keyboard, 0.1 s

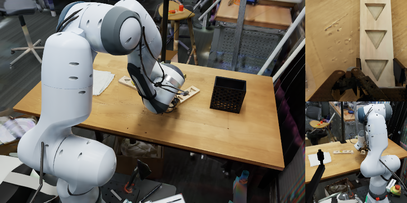R 99 793 887, 37 86 34, 68 0 -74, 52. Camera 805, 0 66 75, 100 -1 0

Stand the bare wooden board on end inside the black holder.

> a2 r8 s1 x40
